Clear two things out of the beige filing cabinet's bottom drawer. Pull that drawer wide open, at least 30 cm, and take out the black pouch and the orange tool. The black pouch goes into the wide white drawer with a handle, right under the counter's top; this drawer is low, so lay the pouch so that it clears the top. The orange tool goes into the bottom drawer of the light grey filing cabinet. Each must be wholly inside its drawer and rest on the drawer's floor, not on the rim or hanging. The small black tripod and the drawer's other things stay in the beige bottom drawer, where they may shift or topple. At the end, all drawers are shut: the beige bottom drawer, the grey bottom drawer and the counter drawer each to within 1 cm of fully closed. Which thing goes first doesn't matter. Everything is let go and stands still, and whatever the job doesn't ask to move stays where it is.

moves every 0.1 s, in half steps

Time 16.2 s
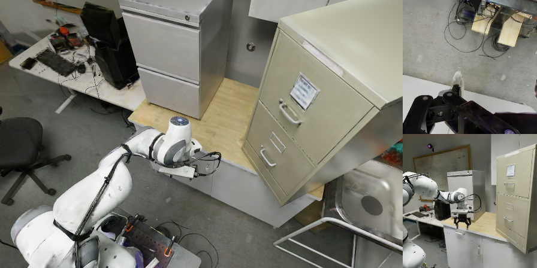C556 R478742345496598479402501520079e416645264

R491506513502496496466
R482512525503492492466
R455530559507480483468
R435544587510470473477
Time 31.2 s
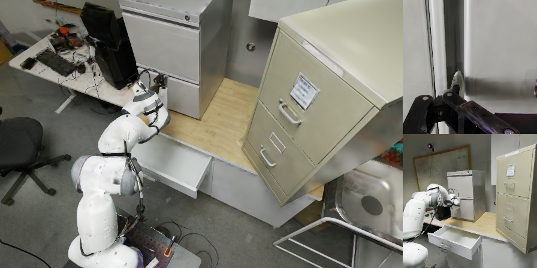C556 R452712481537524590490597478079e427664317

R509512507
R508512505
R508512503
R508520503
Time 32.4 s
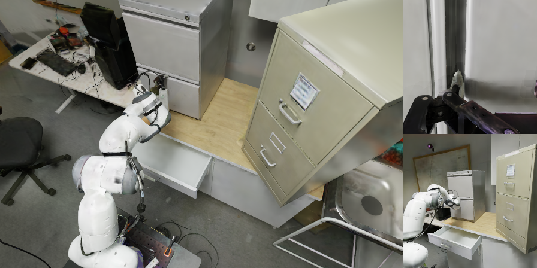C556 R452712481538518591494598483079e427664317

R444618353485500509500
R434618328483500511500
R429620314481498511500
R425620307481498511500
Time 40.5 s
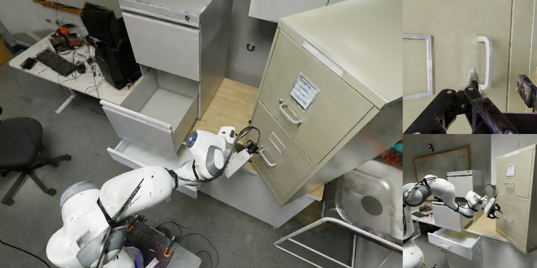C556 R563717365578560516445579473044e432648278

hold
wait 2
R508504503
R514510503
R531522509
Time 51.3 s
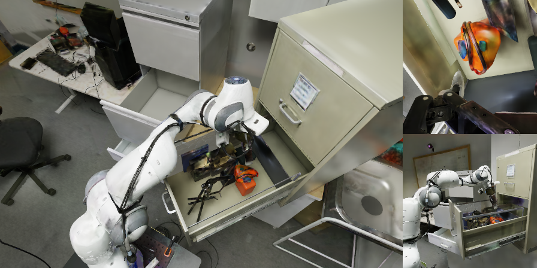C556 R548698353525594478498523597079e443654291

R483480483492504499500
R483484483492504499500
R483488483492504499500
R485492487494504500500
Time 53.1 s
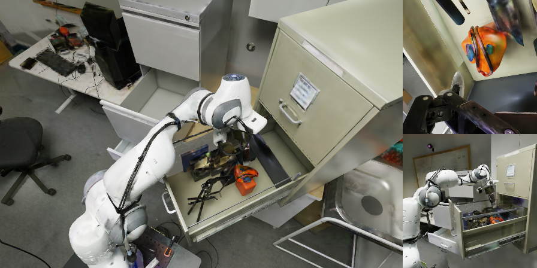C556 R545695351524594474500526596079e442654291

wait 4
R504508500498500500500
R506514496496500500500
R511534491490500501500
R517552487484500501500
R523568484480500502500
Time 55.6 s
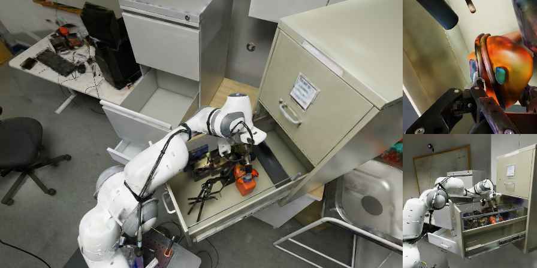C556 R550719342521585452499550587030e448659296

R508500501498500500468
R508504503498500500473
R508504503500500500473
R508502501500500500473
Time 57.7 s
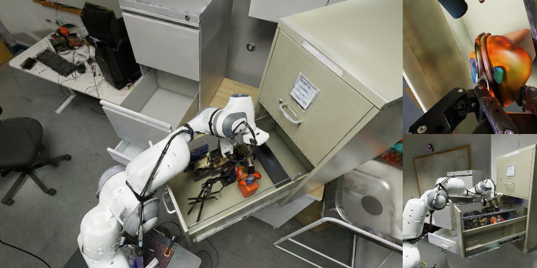C556 R553718340521584450500551586025e449660297

R534434455502498500475
R527406460504498498476
R517382467504496496479
R500358480507494491485
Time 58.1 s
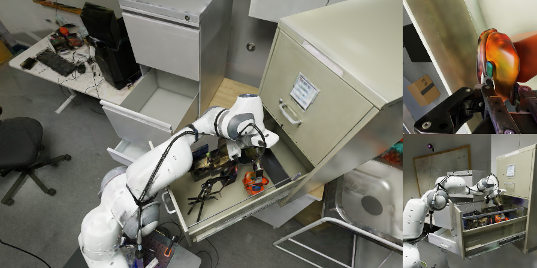C556 R559711334522584451501551586013e450660296

R483338481507492485487
R472324480508490481487
R458314475506490478487
R442310475506488478490
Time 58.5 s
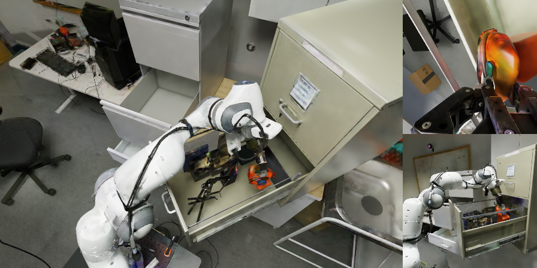C556 R559689332531584455502547588013e446657293

R432312474506486478490
R420316477504482480490
R412318477504480480490
R412332477502480480490
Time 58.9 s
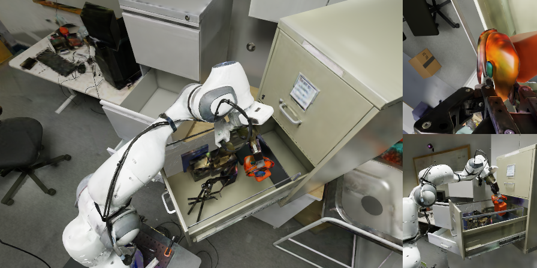C556 R550666331542581459500545590013e438652287

R416344477501480482490
R430378478501484486490
R445406482501488488490
R463436485499492492490
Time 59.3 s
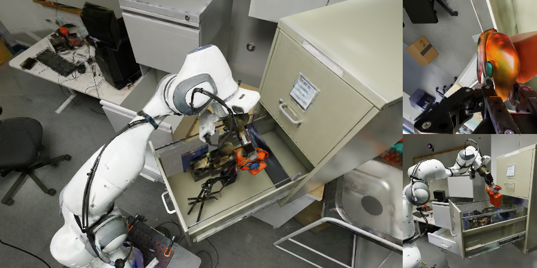C556 R542652329548580464497543590013e432649283

R477456488498494494490
R483466491496496494490
R485468491498496494490
R483468491498496494490
R483468491498496494490
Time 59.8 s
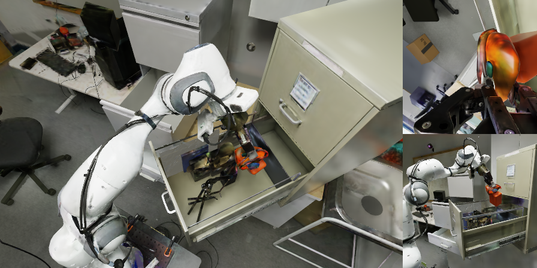C556 R542650329550579463497544590013e431648282

R483470491498496496490
R485476493
R489486493
R496496496
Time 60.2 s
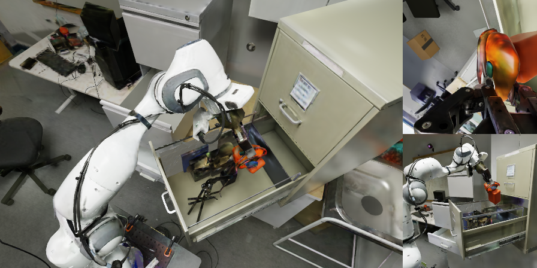C556 R539646328551578464496544590013e429648281

R502504498
R504508500
R504508502
R504504502
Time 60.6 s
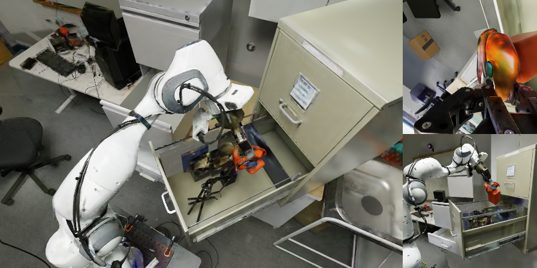C556 R539647328551578464496544589013e429648281

R504500502
R504498502
R504498502
R495498514502494498490
R486498523502490500490
R460496551504474500490
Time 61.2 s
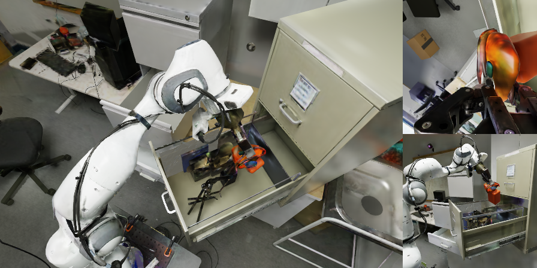C556 R539647329552578464494545589013e428648280

R436494575504462500490
R412492595506450502490
R396494602508444505490
R391496604508442505490
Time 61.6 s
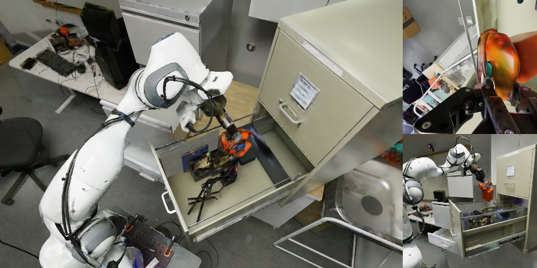C556 R528645344558578478474544586013e423646277

R394498600508442505490
R398500598506442504490
R400500598506442504490
R402500600506442504490
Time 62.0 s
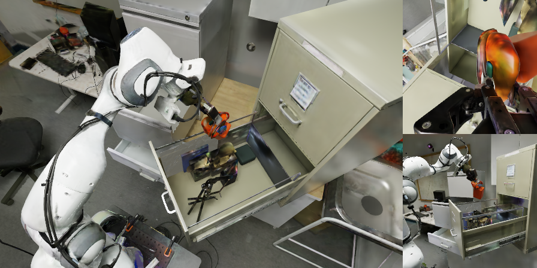C556 R513644359561579496450542576013e418645273

R400500602508444505490
R399502604508446505490
R399506606507448507490
R399516610506452506490
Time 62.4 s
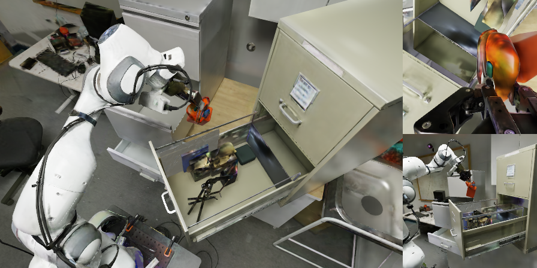C556 R498644375559580514431540561013e415645271

R399522612506456506490
R398534616504462506490
R398542620503466508490
R398548624501470508490
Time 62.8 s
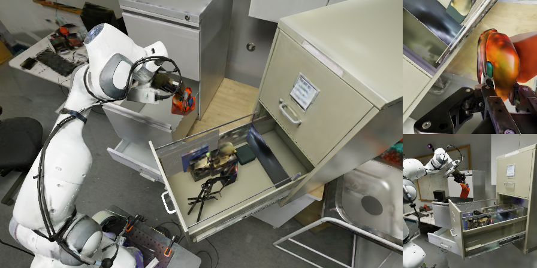C556 R483649391554581524421540546013e414645273

R399552628501472510490
R399552630503472510490
R401548631503474510490
R406548627503478512490
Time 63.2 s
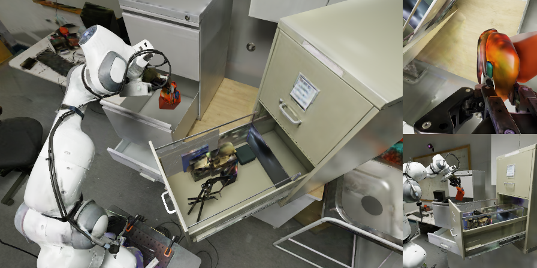C556 R468658408549582529414540533013e415646279

R410548623503482512490
R429562611499492514490
R448578600493500515490
R476600580485512515490
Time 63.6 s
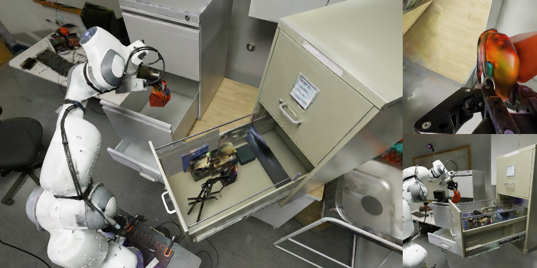C556 R456670423543585529410537525013e418649290

R497620564479522516490
R510632551475530516490
R515638541473534516490
R513636533475532514490
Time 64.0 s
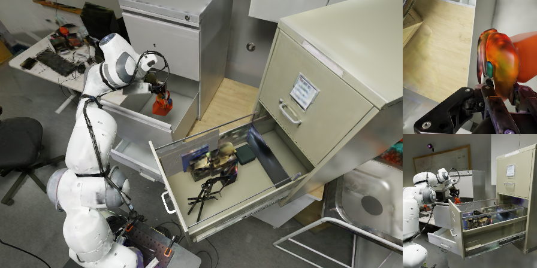C556 R457692429541590512411536529013e422655304

R512632527477530514490
R509624517481526513490
R505616508483524511490
R502606500485520509490
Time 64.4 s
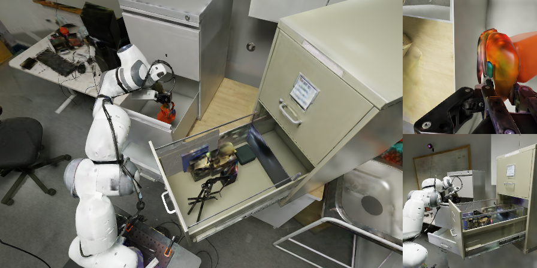C556 R459713432537593498413535534013e425662315

R500598494487518509490
R497578492489516507490
R497560492493512507490
R495544490498510506490
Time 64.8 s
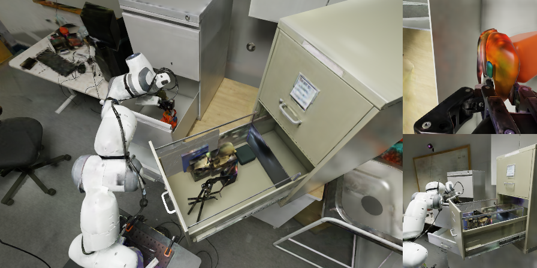C556 R460727432535593491414536536013e426666320

R493536489500508504490
R493532489502508504490
R493532487502508504490
R491522487502508504514
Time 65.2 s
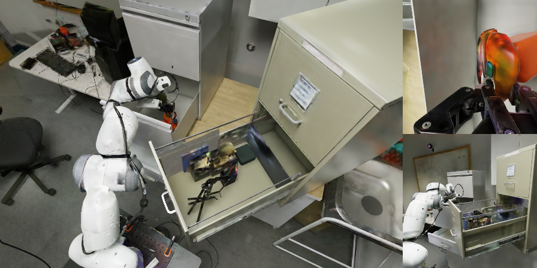C556 R459732433535593491414536536013e427667320

R489512487502508504513
R478502494502508504513
R466504497500508504507
R454510502498508504500
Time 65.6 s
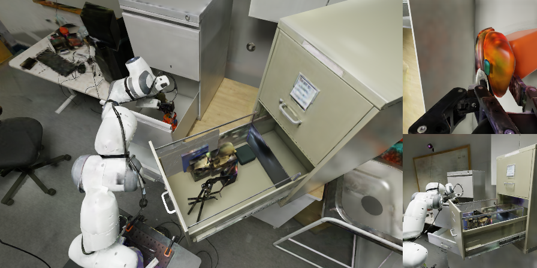C556 R457730434536593493414536536026e426666320

R450514504498508506500
R449518506496508506540
R453522506496510506540
R455528508494510506540
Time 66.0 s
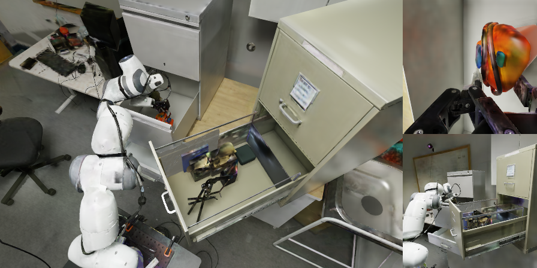C556 R450730436536593494414535536041e424667321

R457530511494510506540
R461530509494510506534
R465528507496510506526
R476524504496510504517
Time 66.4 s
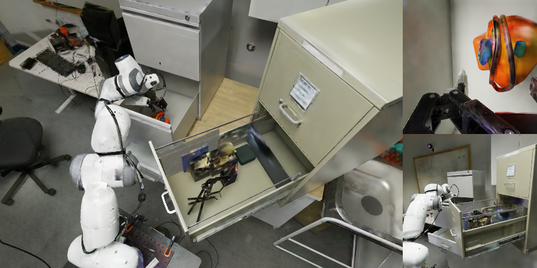C556 R445732439535593494413535536074e422669324

R482520499496510504509
R488518495494510504500
R491520491494510504500
R493522491494510504500
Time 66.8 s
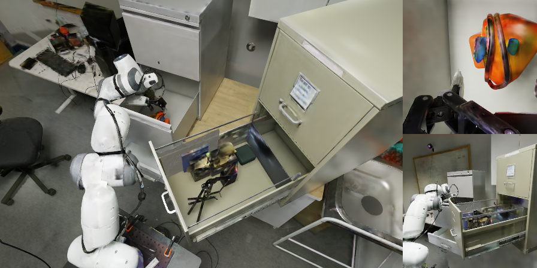C556 R444731439535593494414535536079e422670325

R495522490494510504500
R495522490494508504500
R495522490494508504500
R493520493496508504500
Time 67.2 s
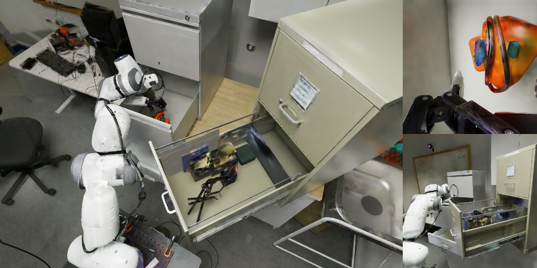C556 R444733439535593492414535538079e422671326

R492514495498506504500
R494506498
R494500498
R496498498
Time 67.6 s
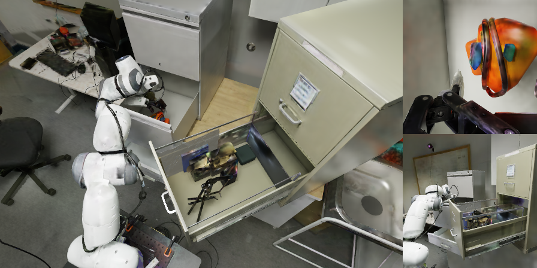C556 R443734439534594490415535539079e422672327

R498498498
hold
hold
hold
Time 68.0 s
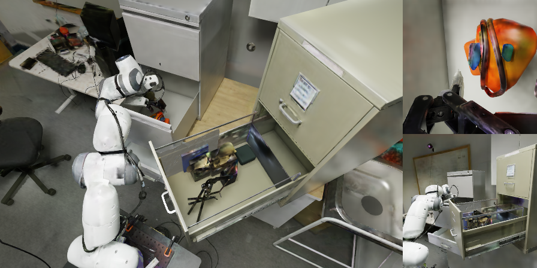C556 R443734439533594490415534539079e422672327

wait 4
R496488500
R494478502
R484450503
R473424506
R459394505508500505500
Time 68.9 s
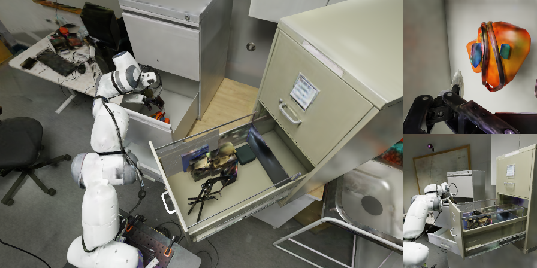C556 R440727438533594491415534540079e420672326

R450378504515500509500
R440362495525502516500
R435348483532504521500
R428342470538506523500
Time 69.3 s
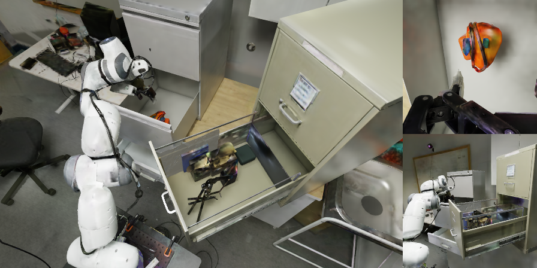C556 R432710439527596500413524544079e418668323

R425342464542508523500
R420370445541506517460
R418398427537506511460
R408444400530506500460
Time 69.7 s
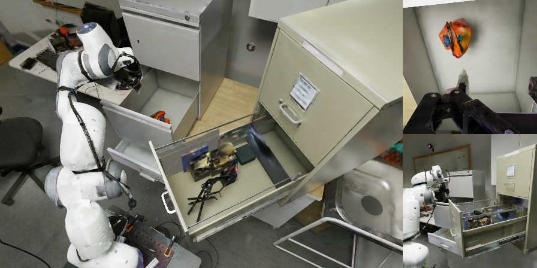C556 R418683433515596523413502549063e416655305

R400478376527506494460
R395508359523504488460
R396524349523504484460
R415548361524504482460
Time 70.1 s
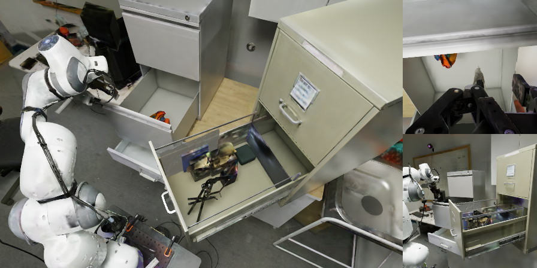C556 R400679417518592534413499549028e410647281

R429566380523504484468
R459598416521504484476
R480622450519502485485
R499628482517502487494
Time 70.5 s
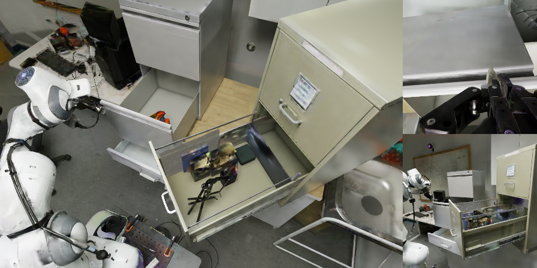C556 R391691405523588541414498551000e406646262

R510624503515500487500
R515594517513500487500
R516564525511500489500
R515536533509500491500
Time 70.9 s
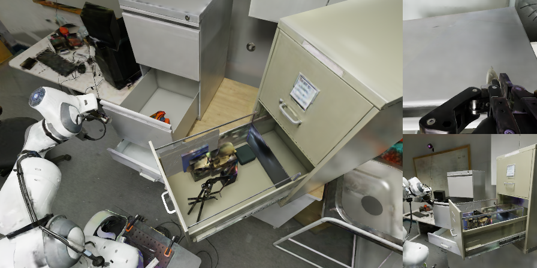C556 R393705406526586545414499551000e405646260

R515520541507498493500
R514514547507498493500
R514514551507498493500
R513512559507498493500
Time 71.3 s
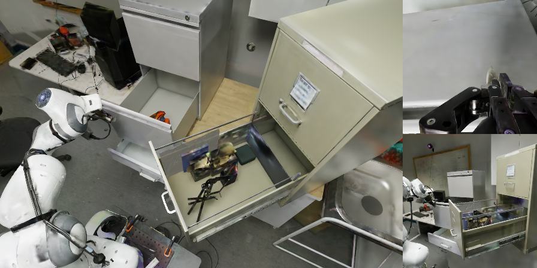C556 R396707410527584546414499552000e405646263

R513508565506498494500
R521504592509498493500
R531500617511498491500
R544498646515498489500
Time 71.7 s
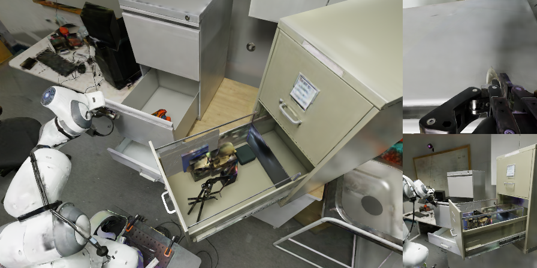C556 R398708415529583547415500552000e406646268

R553498669517496491500
R558498681517496493500
R560498683517496493500
R560498683517496493500
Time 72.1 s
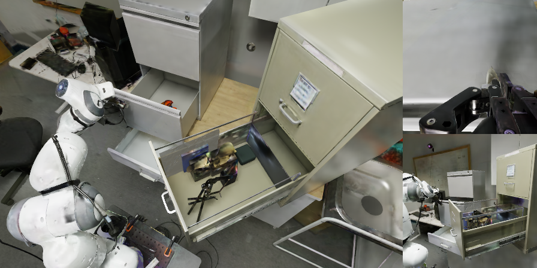C556 R407708436533579552414501552000e411648285

R558498681519496493500
R558496679519498493500
R558496677519498493500
R558496677519498493500
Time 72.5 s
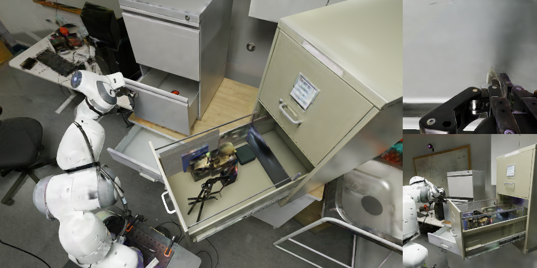C556 R415708455535574557415501552000e416653301

R558496677519496491500
R549496658517496493500
R543496640515496493500
R533496615512496495500
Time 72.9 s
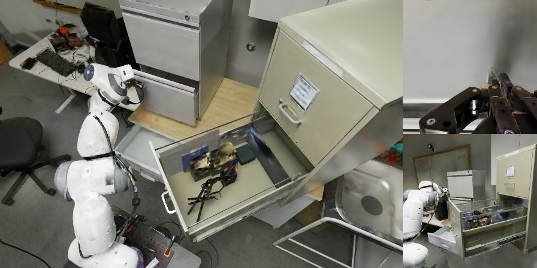C556 R422708472537571560415499553000e419661315

R525496594508496495500
R518496578506496494500
R513496567507494493500
R511496561505494492500
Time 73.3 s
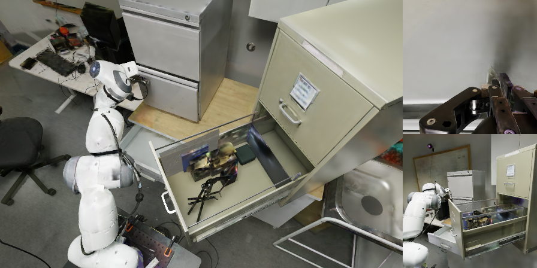C556 R425709479537569562415498553000e420667321

R509496557505494492500
R508496553504496494500
R508496551504496494500
R506496551502494494500
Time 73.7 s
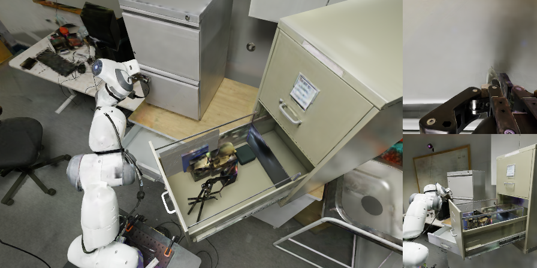C556 R426709483537569562415499553000e420670324

R506496549502494494500
R506496549504494494500
R506496549504494494500
R508496549504496494500
